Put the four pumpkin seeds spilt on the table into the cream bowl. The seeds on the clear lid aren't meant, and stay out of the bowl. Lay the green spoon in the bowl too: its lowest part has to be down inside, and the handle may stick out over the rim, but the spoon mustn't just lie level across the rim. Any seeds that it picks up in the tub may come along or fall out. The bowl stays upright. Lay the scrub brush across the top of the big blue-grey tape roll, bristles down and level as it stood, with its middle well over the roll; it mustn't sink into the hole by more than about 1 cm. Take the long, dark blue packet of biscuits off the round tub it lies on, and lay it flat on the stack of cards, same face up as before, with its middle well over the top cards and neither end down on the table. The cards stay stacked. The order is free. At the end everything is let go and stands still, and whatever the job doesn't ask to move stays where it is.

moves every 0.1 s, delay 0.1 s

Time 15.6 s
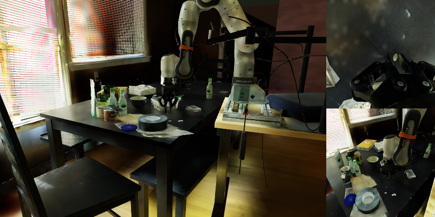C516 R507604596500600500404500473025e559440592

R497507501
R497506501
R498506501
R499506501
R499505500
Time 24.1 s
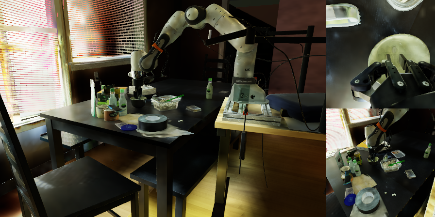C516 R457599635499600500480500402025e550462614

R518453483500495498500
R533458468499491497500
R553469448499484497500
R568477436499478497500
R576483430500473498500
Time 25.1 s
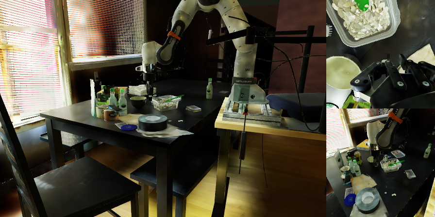C516 R481586600501600499525499403025e564438603

R576494435501465500500
R575496436502466501500
R573499438502468501500
R572502439502470501500
R564506446501475501500
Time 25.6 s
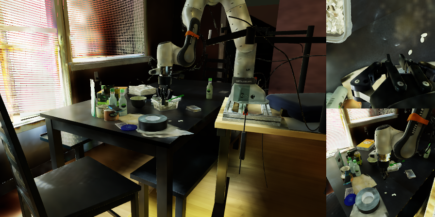C516 R505587573501600499562499422025e570431594

R556509454501480501500
R540509471501487501500
R527508485501492501500
R515505496501496501500
R509505501
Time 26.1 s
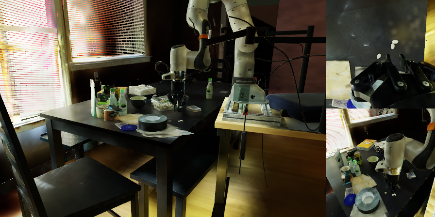C516 R520591557501600500578499437025e571430586

R507503501
R507503500
R507502499
R507502499
R507502499
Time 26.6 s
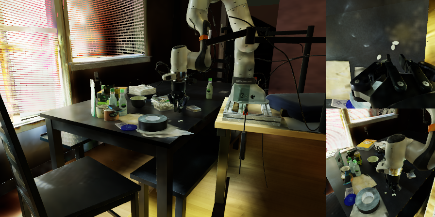C516 R520592558500600500578500438025e570430585

R507502499
R507502499
R505501499
R503500500
hold
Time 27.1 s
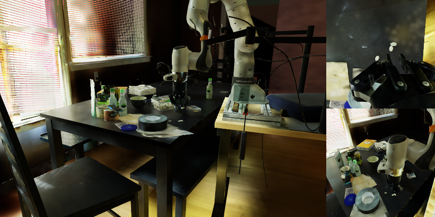C516 R522592558500600500578500438025e570430585

hold
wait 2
R499507500
R499514500
R499524500
R498531498
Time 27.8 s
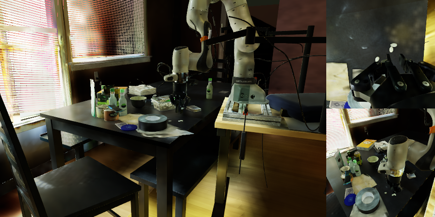C516 R523594558499600500578501438025e569431584

R496534498
R493534497
R492528497
R492522498
R492516498
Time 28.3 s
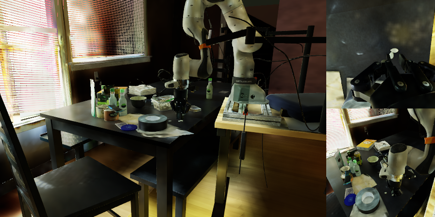C516 R524603558500600500578500438025e562437580

R492512499
R493508499
R493505499
R494504499
R494503499
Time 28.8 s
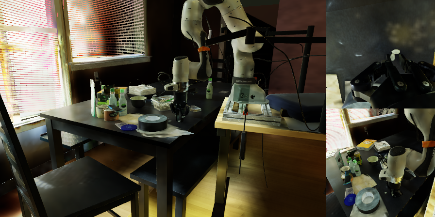C516 R523606558500600500578500438025e559440579

R494503499
R495503499
R497503499
R498502500
R499502500
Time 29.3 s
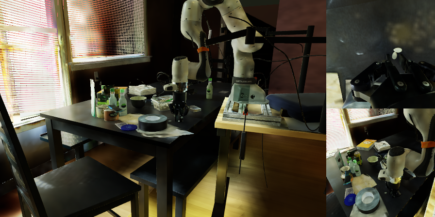C516 R522606558500600500578500438025e558440579

R499502500
R500502500
R500502500
R500502500
R500502500
R500502500
R500502500
R500502500
R500501500500500499475
R500499500500500499475
R500500501500500499477
R501497502501500499488
R502497502501500499491
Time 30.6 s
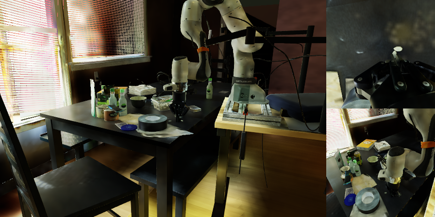C516 R522606557499600500579500438009e558440579

R502497502501500499491
R502497502500500499491
R503497502
R503497502
R503497502
R503497502
R503497502
R502497502
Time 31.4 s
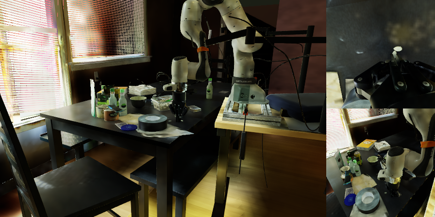C516 R522606557500600500578500438009e558440579

R502497502
R502497502
R502497502
R502497502
R502497502
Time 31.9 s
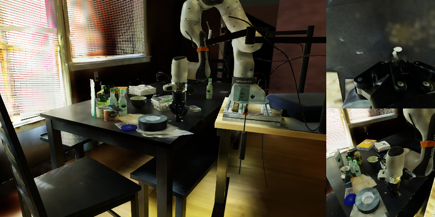C516 R522606557501600500579499438009e558440580

R501497501
R500497500
R499498500
hold
hold
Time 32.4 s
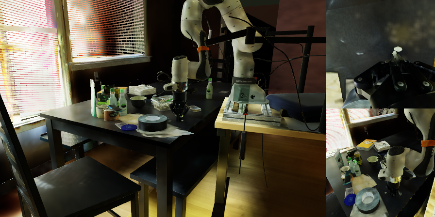C516 R522605558501600500579499438009e559439580

hold
hold
R496496495
R493491491
R485479492
R478468496
